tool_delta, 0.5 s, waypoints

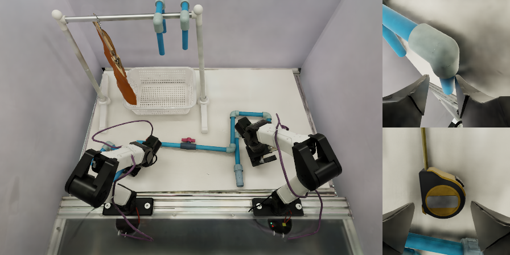R 290 939 386, 45 89 9, 19 1 -98, 82. L -306 942 326, -60 76 24, 64 64 -43, 36. Camera 967, 0 87 49, 100 0 0

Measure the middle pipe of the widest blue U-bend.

R501503506499500499449 L502475455498499491502
